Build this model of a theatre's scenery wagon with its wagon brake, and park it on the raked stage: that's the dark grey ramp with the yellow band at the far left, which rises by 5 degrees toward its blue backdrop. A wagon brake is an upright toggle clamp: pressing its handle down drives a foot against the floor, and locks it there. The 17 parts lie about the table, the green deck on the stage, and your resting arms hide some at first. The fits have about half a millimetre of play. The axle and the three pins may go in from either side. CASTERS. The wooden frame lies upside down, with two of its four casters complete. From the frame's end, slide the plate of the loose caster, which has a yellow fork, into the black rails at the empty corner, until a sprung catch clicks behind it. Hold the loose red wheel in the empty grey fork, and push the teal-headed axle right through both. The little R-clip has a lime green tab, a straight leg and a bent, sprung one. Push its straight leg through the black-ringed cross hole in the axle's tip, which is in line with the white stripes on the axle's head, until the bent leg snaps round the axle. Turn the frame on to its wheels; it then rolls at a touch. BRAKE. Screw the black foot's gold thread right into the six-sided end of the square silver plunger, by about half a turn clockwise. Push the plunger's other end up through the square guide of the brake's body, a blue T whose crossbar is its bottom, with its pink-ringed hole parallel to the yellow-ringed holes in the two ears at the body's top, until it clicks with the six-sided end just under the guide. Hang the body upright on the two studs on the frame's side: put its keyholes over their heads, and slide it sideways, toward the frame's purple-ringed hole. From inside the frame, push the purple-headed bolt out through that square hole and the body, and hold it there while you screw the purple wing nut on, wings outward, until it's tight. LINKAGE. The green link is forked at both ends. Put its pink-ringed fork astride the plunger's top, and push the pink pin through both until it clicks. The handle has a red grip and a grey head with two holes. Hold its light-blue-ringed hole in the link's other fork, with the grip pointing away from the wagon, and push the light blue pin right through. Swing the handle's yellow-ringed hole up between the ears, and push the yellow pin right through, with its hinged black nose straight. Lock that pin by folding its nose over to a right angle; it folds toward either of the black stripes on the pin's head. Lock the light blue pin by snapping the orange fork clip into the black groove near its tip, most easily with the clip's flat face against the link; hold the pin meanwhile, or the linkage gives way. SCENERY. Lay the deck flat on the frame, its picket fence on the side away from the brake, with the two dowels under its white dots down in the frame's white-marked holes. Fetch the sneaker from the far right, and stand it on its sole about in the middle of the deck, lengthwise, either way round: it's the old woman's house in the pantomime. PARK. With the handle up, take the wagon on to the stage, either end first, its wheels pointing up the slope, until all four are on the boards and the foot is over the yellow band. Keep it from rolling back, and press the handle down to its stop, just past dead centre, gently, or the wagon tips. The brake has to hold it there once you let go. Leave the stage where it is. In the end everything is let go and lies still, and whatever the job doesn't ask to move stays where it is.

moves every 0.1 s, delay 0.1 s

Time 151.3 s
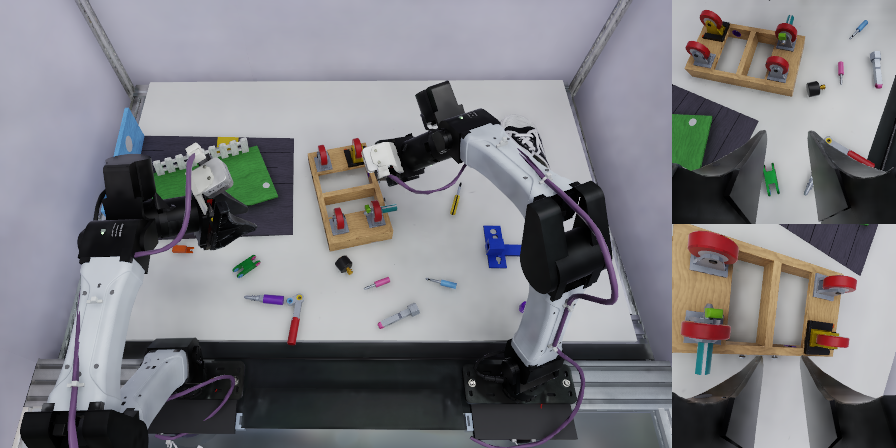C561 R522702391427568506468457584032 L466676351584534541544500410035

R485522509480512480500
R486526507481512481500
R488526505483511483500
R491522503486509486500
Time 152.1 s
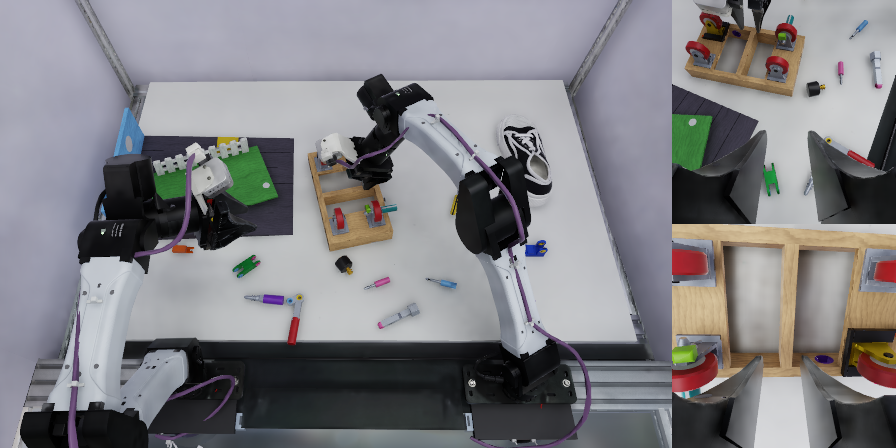C561 R515718396453588492474494596032 L466676351584534541544500410035

R490503503497503496500
R491504501496502496500
R492501501497502497500
R492500502497502498500
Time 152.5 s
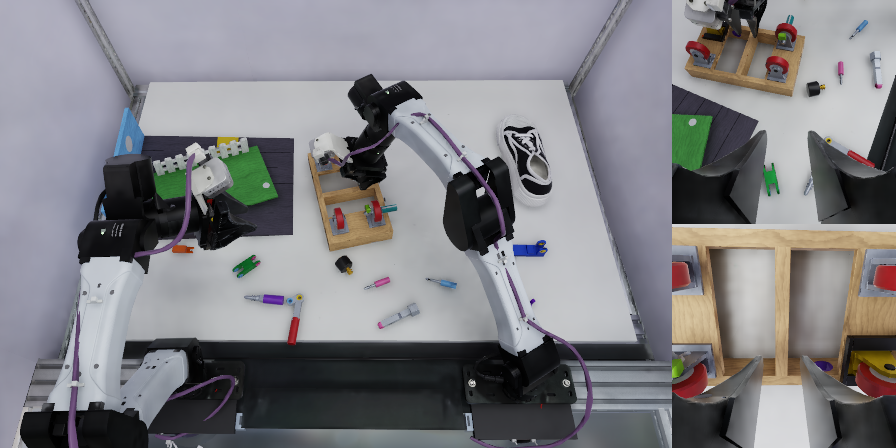C561 R513721398456589490475498597032 L466676351584534541544500410035

R493500500497503498500
R493497500498502499500
R494496499
R494493498
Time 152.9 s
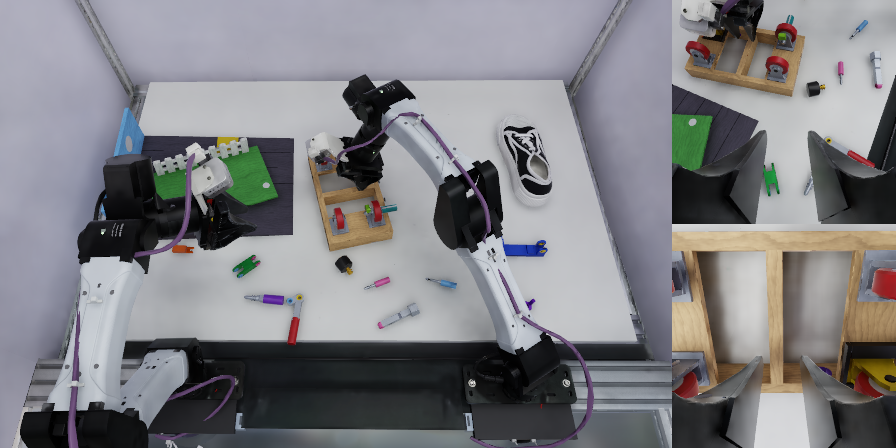C561 R512724399459590488477502597032 L466676351584534541544500410035

R494491499
R494491500
R494492501
R494492501
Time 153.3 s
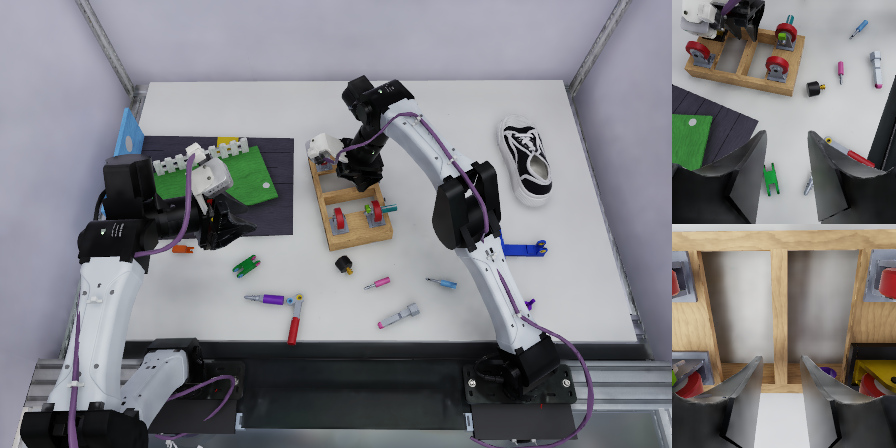C561 R512724398459590487477503597032 L466676351584534541544500410035

R495494502
R497496501
hold
hold
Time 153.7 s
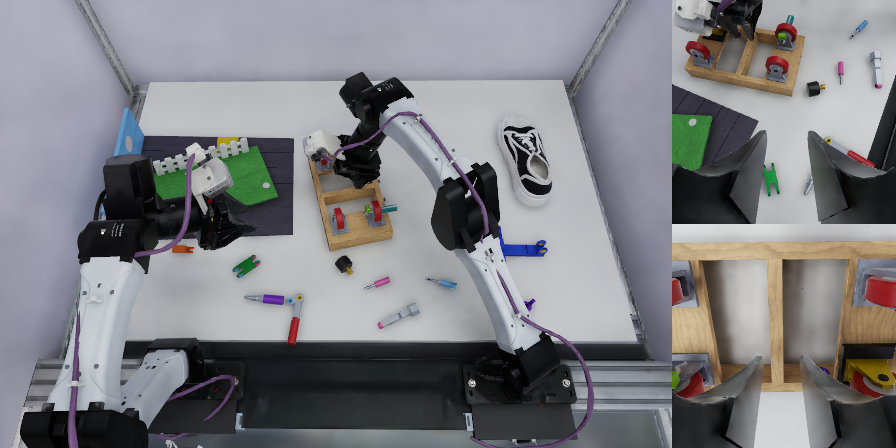C561 R511721398458590489478501597032 L466676351584534541544500410035

R500503499
R500503499
R500503499
R500503499
R501503499
R501503498
R501503498
R501503498
R501502499
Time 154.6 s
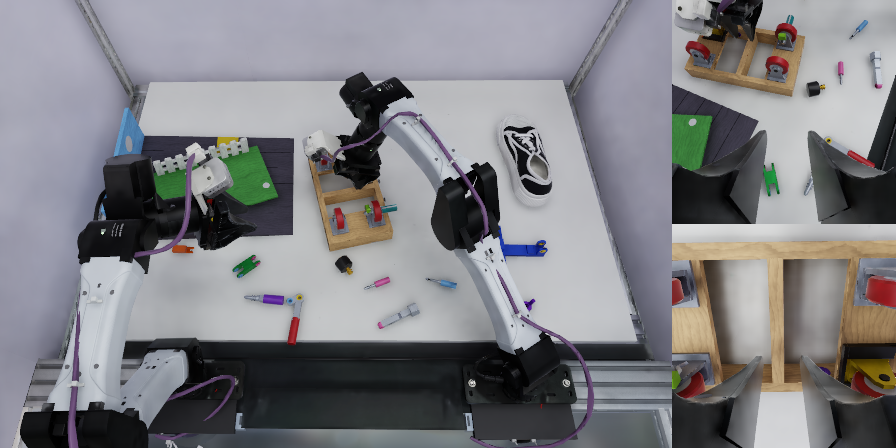C561 R511722398458590489478502597032 L466676351584534541544500410035

hold
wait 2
R496507498
R492514497
R492512498
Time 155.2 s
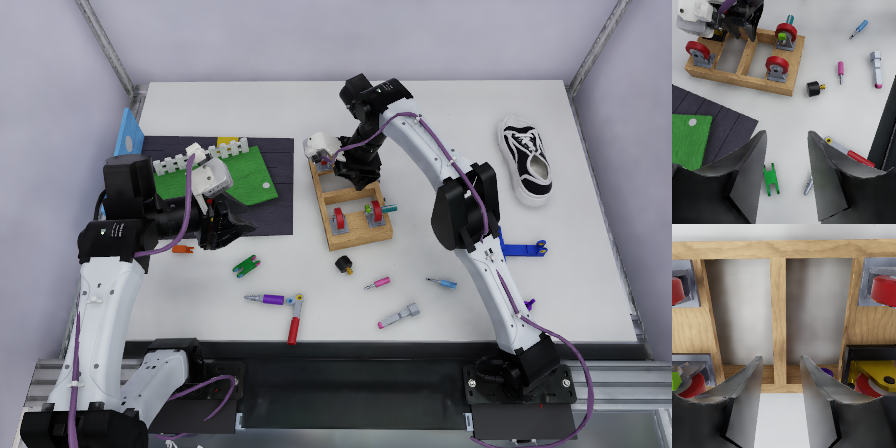C561 R512725397460591486478505597032 L466676351584534541544500410035

R488507501503499502500
R486503504505499503500
R487505503505500503500
R489499504505500503500
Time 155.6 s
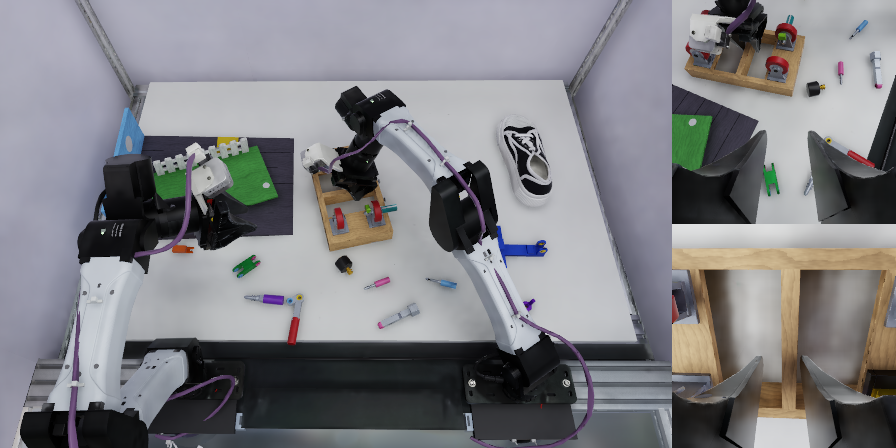C561 R510731395461591484477507597032 L466676351584534541544500410035

R489494506506500504500
R489488507506500504500
R489490506506500504500
R488490505505500504500
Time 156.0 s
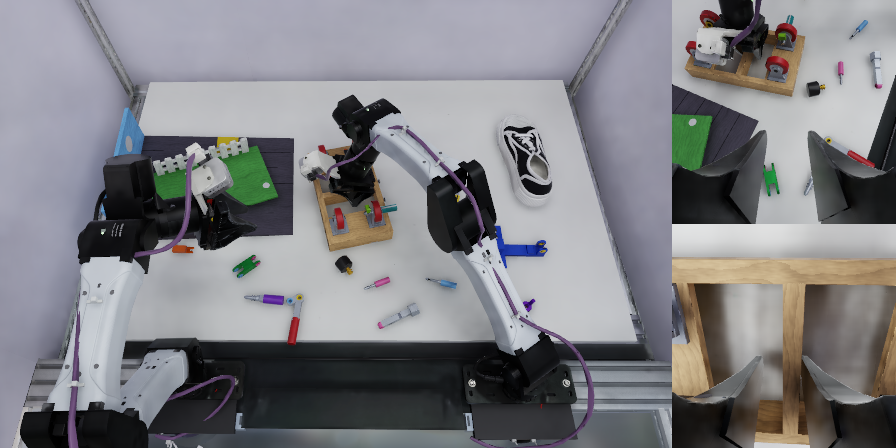C561 R509734395461591485476506597032 L466676351584534541544500410035

R488492504505500503500
R489489505505500503500
R491488505505501503500
R494488505504501503500
